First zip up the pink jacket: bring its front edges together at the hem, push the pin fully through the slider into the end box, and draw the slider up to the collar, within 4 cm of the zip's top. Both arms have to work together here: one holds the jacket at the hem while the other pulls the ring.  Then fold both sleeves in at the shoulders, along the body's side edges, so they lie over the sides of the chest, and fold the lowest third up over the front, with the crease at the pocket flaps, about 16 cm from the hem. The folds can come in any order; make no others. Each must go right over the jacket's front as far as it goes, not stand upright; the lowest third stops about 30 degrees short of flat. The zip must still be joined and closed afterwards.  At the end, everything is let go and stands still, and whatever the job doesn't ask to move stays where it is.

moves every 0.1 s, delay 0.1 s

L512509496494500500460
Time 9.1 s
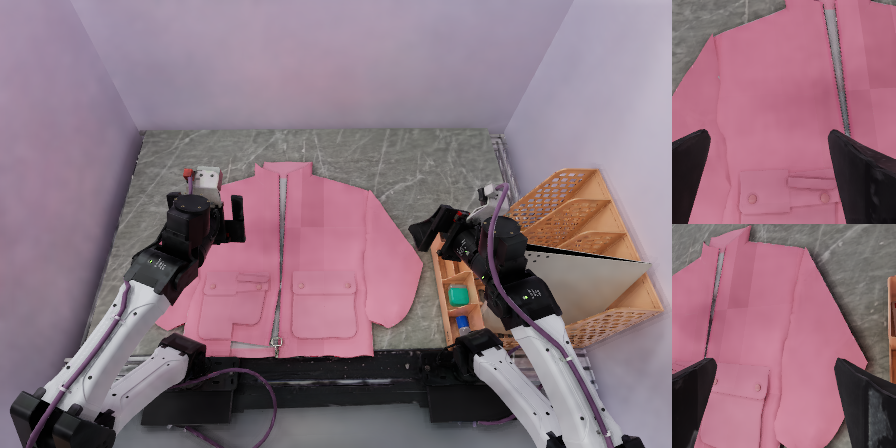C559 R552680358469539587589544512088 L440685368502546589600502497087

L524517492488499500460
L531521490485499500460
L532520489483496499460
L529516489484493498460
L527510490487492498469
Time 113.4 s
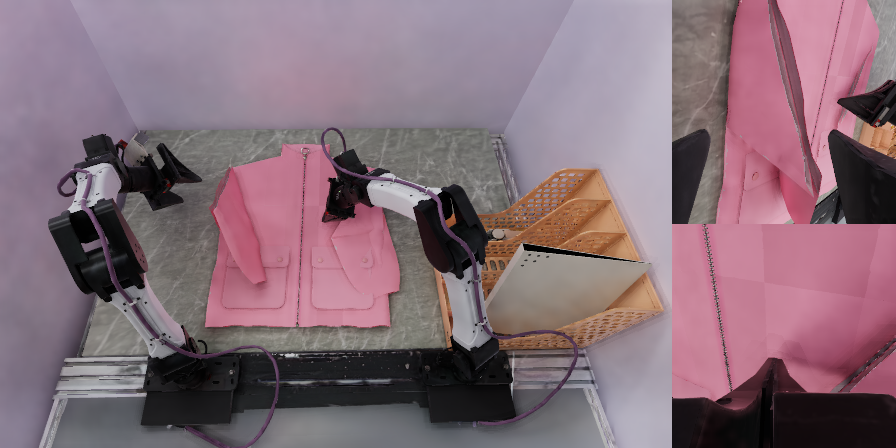C559 R496733398458584534590544503000 L413706402554562557566427518087

R503517495496500497500
R503517495496500496500
R503517495496500496500
R504518495496500496500
R504517496496500497500
R503517495496500497500 L501506497499501500460
R503517495496500497500 L501509494498502500460
R503517495496500496500 L501512493497502501460
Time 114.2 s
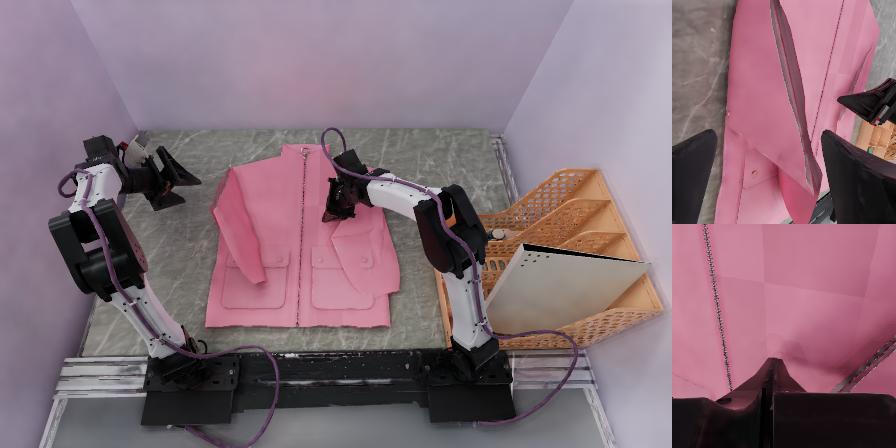C559 R496733398458584534590544503000 L414707401554563556566427518049

R503517495496500496500 L501515491497503501460
R503517495496500497500 L502518489496503500460
R503517496496500497500 L502519488495503500469
R503517495496500496500 L506520489495502500491
R503517495496500496500 L509520489496501500500
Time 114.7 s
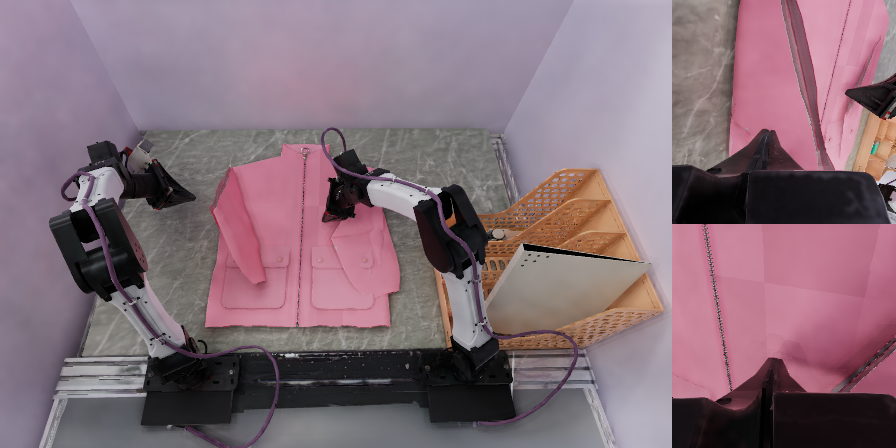C559 R496733398458584534590544503000 L415711398556564553566427518000

R503517495496500497500 L520517491497502501500
R503517496496500497500 L528511496500502503500
R503517495496500497500 L538502503502503504500
R503517495496500496500 L543494507503502506500
R503517495496500497500 L542489509504501509500
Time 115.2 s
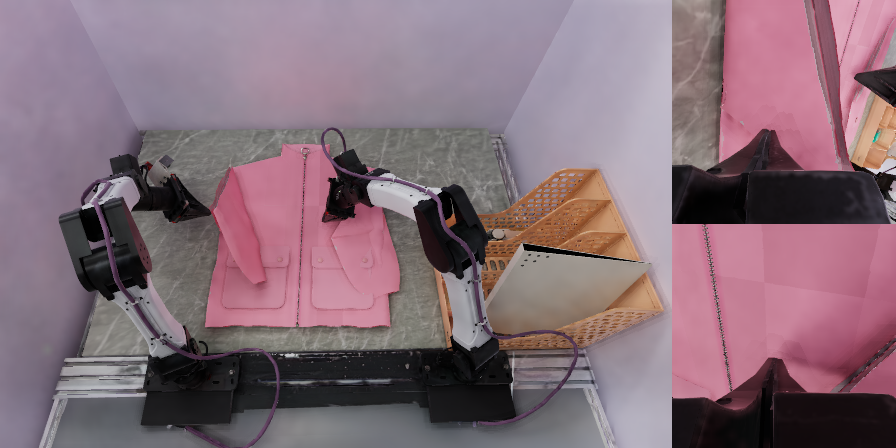C559 R496733398458584534590544503000 L426719394559566546566428519000

R503517495496500497500 L544491508503501511500
R503517495496500496500 L553500504500503511500
R503517495496500496500 L562510502498504510500
R503518495496500497500 L565524500495505510500
R502518494496500497500 L568537496493505508500
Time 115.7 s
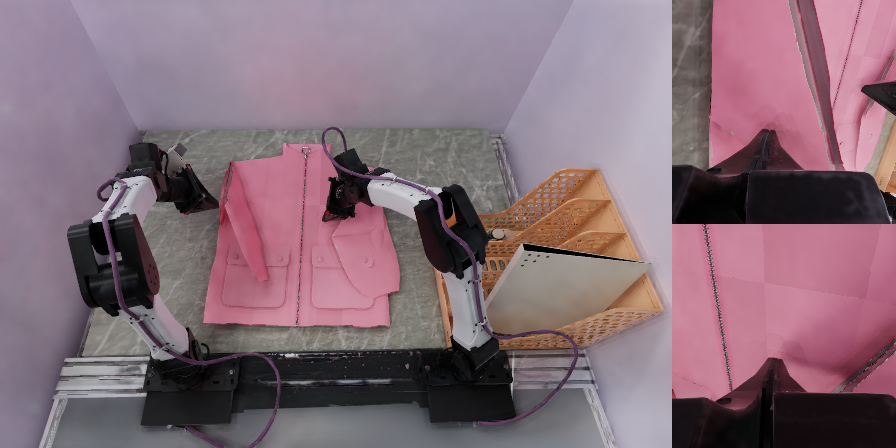C559 R497733398458584534590544502000 L431712396542574553580442518000

R502520493496499497500 L500500500500500500500
R502517493496499497500 L500500500
R501521492496499496500 L505494497500504493500
R502517492496499496500 L509495499500504495500
R501517492496499497500 L507497499500503497500
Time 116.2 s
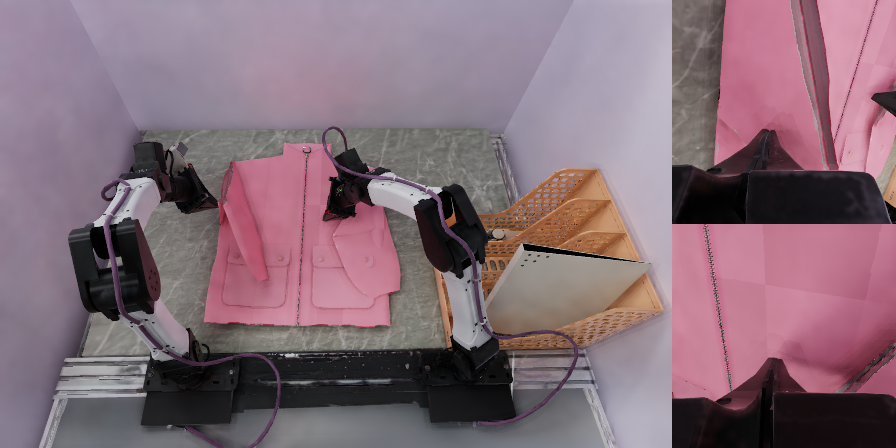C559 R497734399458584534590544502000 L430713395539575553580444520000

R501517492496499497500 L506498499500503497500
R501517492496499497500 L506498499500502497500
R501517492496499497500 L506498499500502498500
R501517492496499497500 L505499499
R501517492496499497500 L505499499
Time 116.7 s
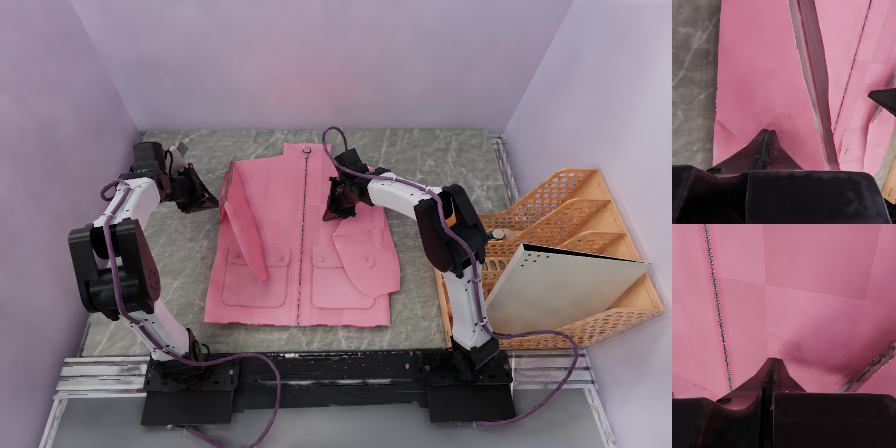C559 R497734398458584534590544502000 L430712395541574553580443518000

R501517492496499497500 L504499499
R501517492496499497500 L506495499
R501517492496499497500 L509490499
R501517492496499497500 L512487499
R501517492496499497500 L515484499
R501517492496499497500 L517482499
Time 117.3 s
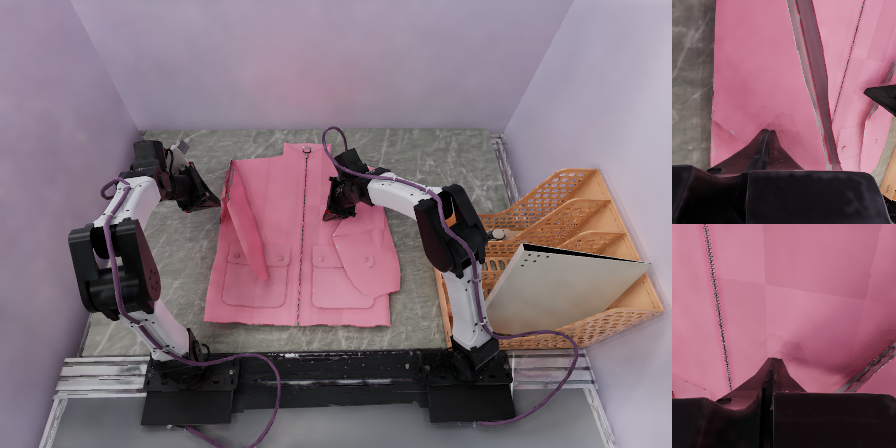C559 R497734399458584534590544502000 L432711395542574553580442517000

R501517492496499497500 L520481499
R501517492496499497500 L516484499
R501517492496499497500 L510489499
R501517492496499497500 L504494500499497501500
R501517492496499497500 L501496500499497501500
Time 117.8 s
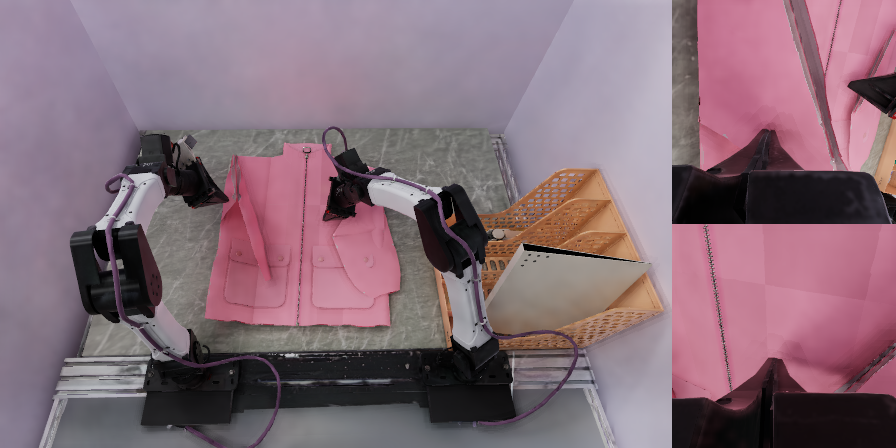C559 R497734399458584534590544502000 L436707395544573552579441515000

R501517492496499497500 L501496500499497502500
R501517492496499497500 L501497500499497502500
R501517492496499497500 L500498500499498502500
R501517492496499497500 L498499500
R501517492496499497500 L496500500
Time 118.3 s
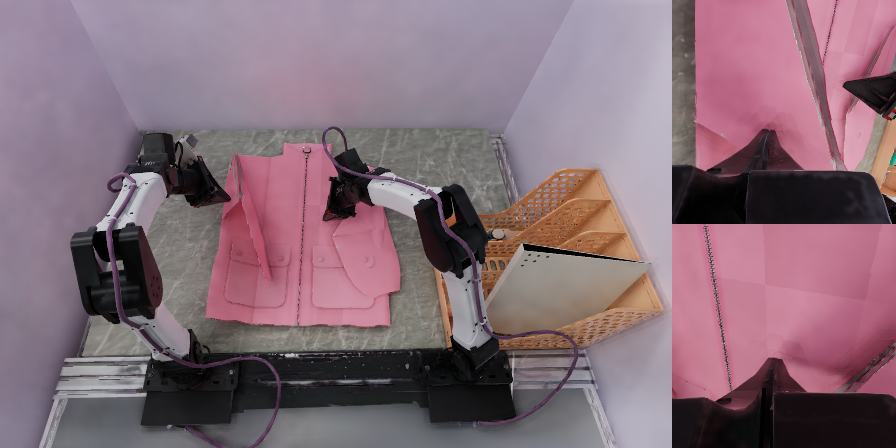C559 R497734399458584534590544502000 L438706395544573552579441517000

R501517492496499497500 L496501500
R501517492496499497500 L496500500
R501517492496499497500 L497500500
R501517492496499497500 L497500501
R501517492496499497500 L498499501
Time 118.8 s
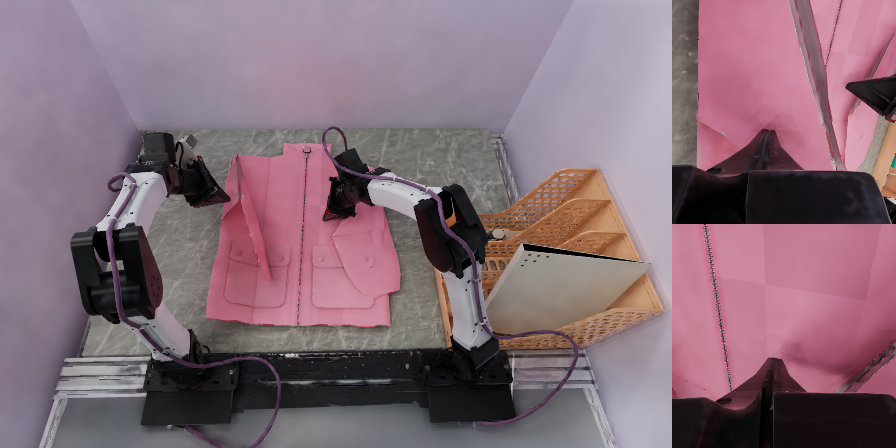C559 R497734399458584534590544502000 L437706395542574552579442518000

R501517492496499497500 L498499501
R501517492496499497500 L498499501
R501517492496499497500 L498499502
R501517492496499497500 L498499502
R501517492496499497500 L499499502
R501517492496499497500
R501517492496499497500
R501517492496499497500
R501517492496499497500
R501517492496499497500
R501517492496499497500
R501517492496499497500 L510497501
R501517492496499497500 L520495501
R501517492496499497500 L518495501
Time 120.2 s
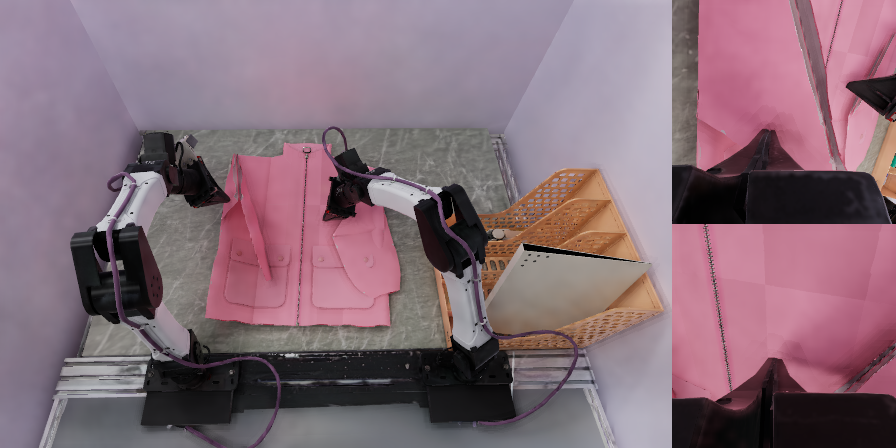C559 R497734399458584534590544502000 L438706395543575551580442518000

R501517492496499497500 L524496501
R501517492496499497500 L523499501
R501517492496499497500 L522502502
R501517492496499497500 L518505502
R502518491496499496500 L515509502499497501500
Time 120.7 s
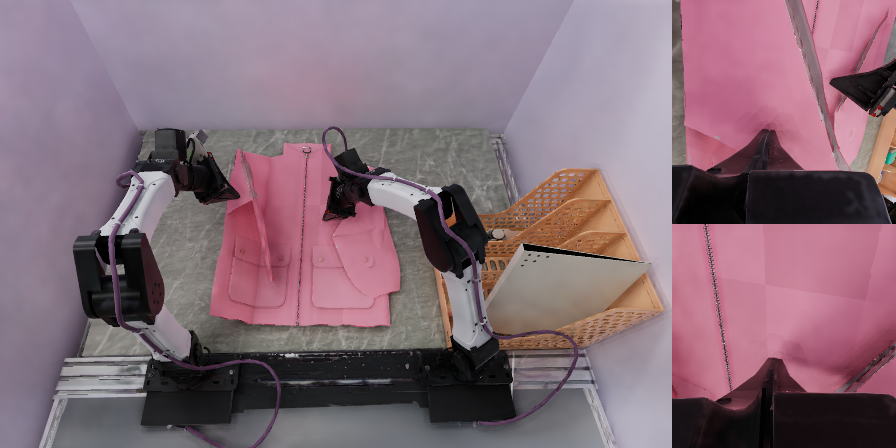C559 R497734399458584534590544502000 L446702395545573552579441514000

R502517492496499497500 L512512502498497501500
R502517492496499496500 L511514502498496502500
R502517491496499496500 L511515502498496502500
R502517491496499496500 L509517502498496503500
R502518491496499496500 L508519503498496503500
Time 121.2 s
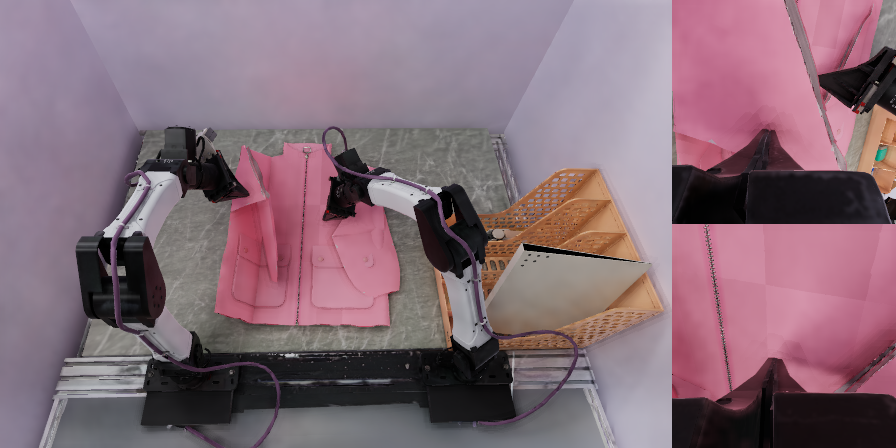C559 R497734399458584534590544502000 L451700395547571552578439513000

R502517491496499496500 L504520503497495504500
R502517491496499496500 L500521502497495504500
R502517491496499496500 L496522502497495505500
R502517491496499496500 L494522502497495505500
R502517491496499496500 L493522502497495505500
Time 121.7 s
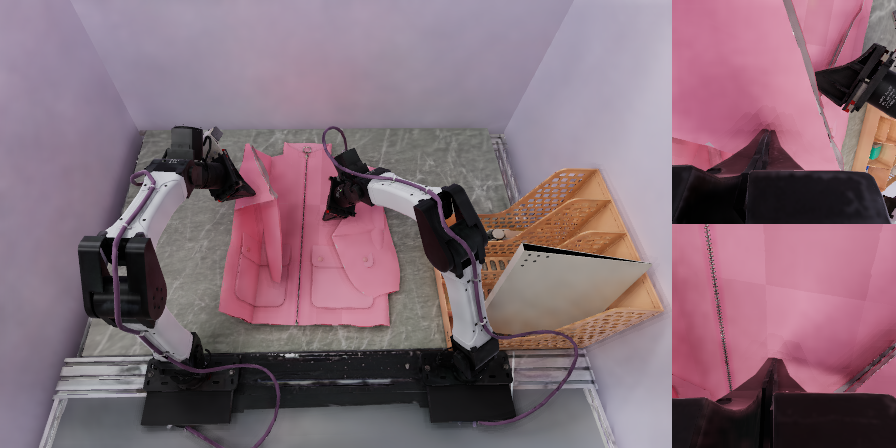C559 R497733399458584535590544502000 L454699395548570552577438512000

R502517491496499496500 L493523502497495505500
R502517491496499496500 L493522502497495505500
R502517491496499496500 L493523502497495505500
R502518491496499496500 L493523502497495505500
R500501495497499498500 L493522502497495505500
R499485499499499501500 L493523502497495505500
R498473497 L493523502497495505500
R498461496 L493523502497495505500
R497458491504493501500 L493522502497495505500
R495457488510487503500 L494522502497495505500
R495459482514481504500 L495521502497495505500
R495462478517477505500 L497517500497497503500
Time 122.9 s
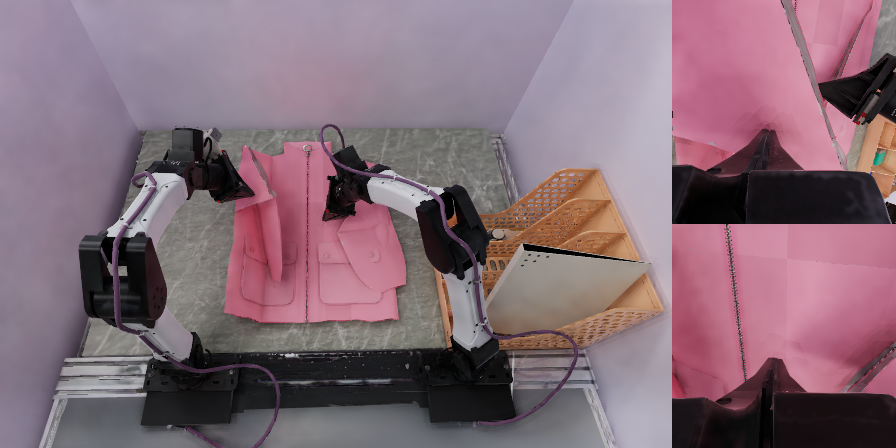C559 R497730395457584532590542509000 L452703396544572554579441515000

R493465479519476506500 L499510498497499501500
R491467481520475507500 L501503497
R489467482521474508500 L503500496
R488466483522474508500 L503499496
R487466484522474509500 L503499496
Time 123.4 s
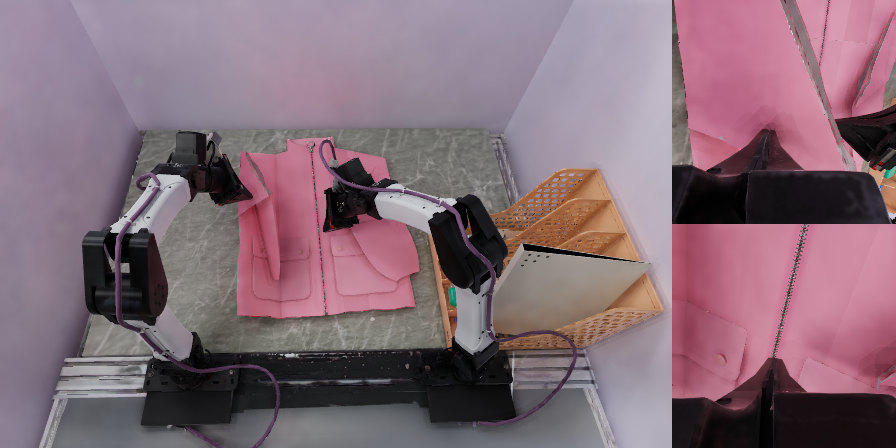C559 R496727385446579531583541539000 L451705397541574554580443517000

R487467483522473509500 L503499496
R486468484522473509500 L503500496
R486470483522473509500 L503499496
R483472480522473509500 L503499496
R481474477522473509500 L503499497
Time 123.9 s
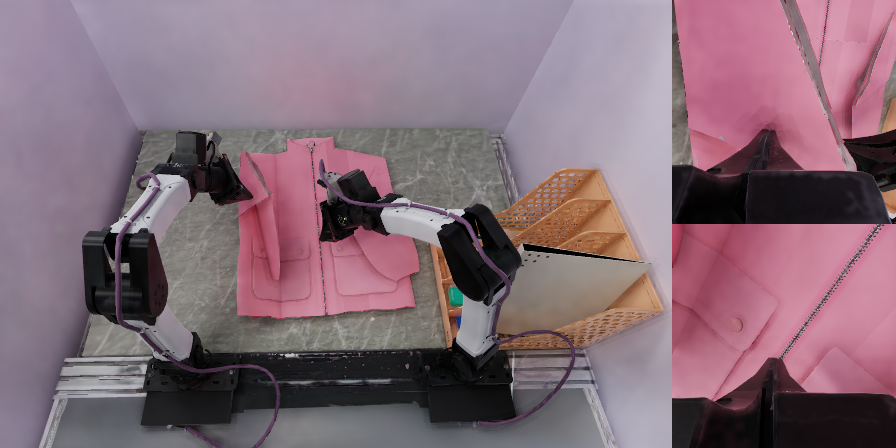C559 R494725376435571526565535567000 L451705397541574554580443517000

R479477475522473509500 L502500497
R477478475522473510500 L501499498
R476480476522474510500 L501497502
R475481476521474510500 L500496504
R475482477521474510500 L500496505
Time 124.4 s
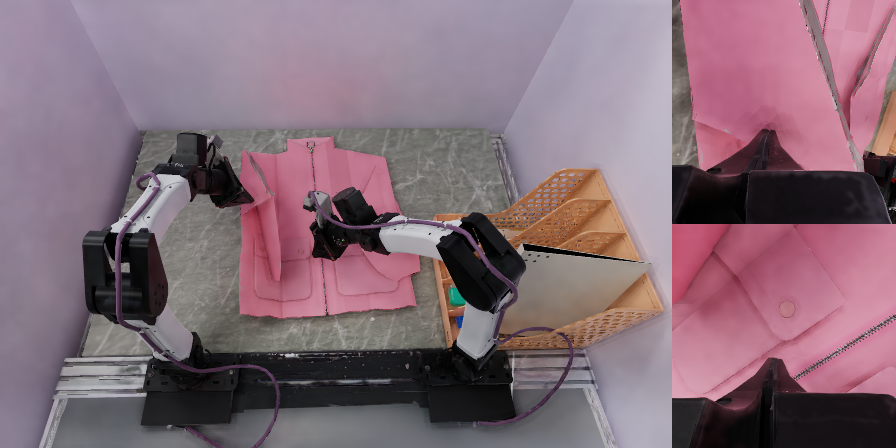C559 R488728365426565517540524588000 L452706395542575550580443519000

R474482476521474511500 L500496505
R474483477521474511500 L500496505
R474485477521474510500 L500496505
R468485483517480509500 L500496505
R464488489512486508500 L500496504
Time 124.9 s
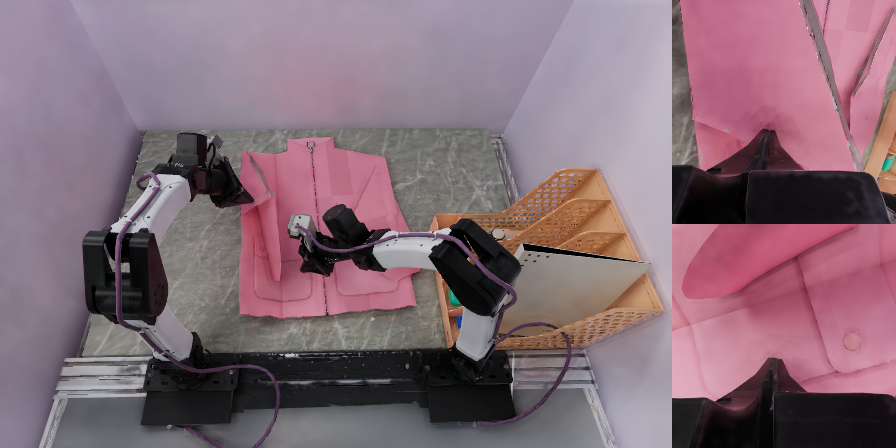C559 R480728355418557506512507599000 L452706395542575550580443519000

R460491494507491506500 L500496504
R456490500505495505500 L499497504
R454481506505498506500 L499497504
R455476508505500506500 L499497503
R459476508504501506500 L499498502
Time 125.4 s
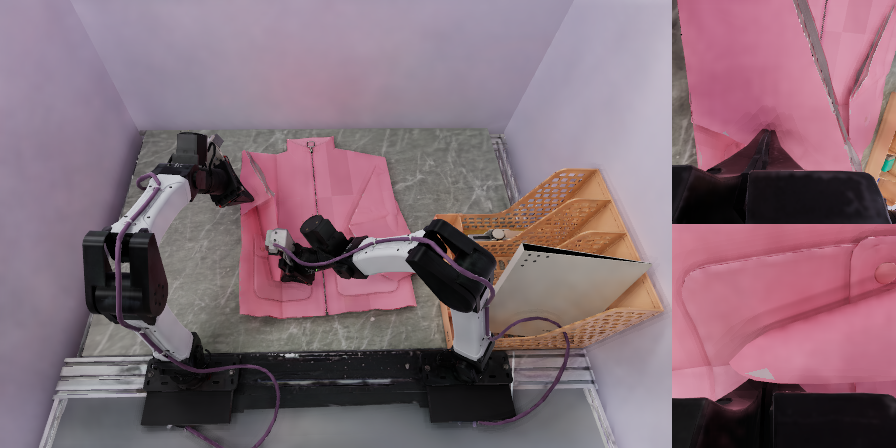C559 R467731351417556500503503600000 L452706396542574552580442518000

R461478507503502505500
R465481505502502504500
R469482504501502503500
R474484504
R482485505
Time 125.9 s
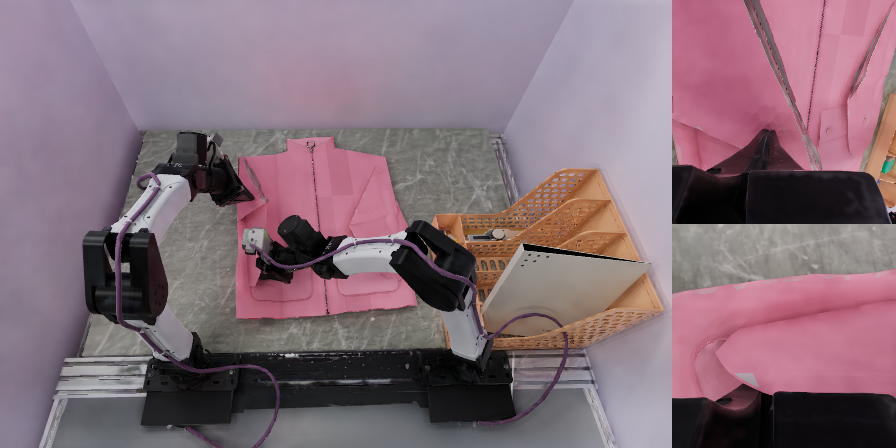C559 R455728351416554502502500600000 L452705396543574552580442517000

R485486505
R486486504
R485486504
R484485503
R484485503
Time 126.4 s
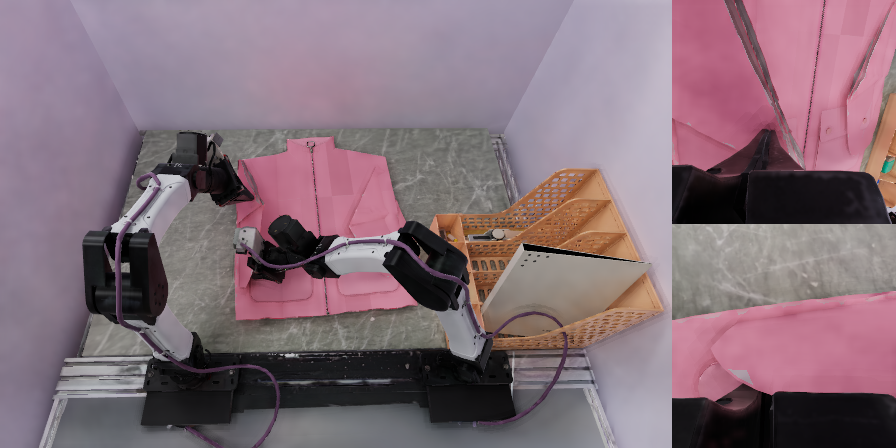C559 R452728351416554502503500600000 L452705396543574552580442517000

R485485503
R487485503
R490486503
R493486504
R493485505
